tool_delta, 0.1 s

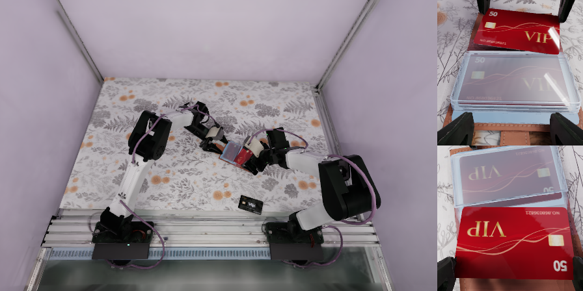R 163 816 403, -48 81 33, 56 -1 83, 84. L 54 835 467, 81 46 -37, -41 -1 -91, 58. Camera 850, 4 87 49, 100 -4 0

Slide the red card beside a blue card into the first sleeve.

R507501507502500499496 L497500501499498499499
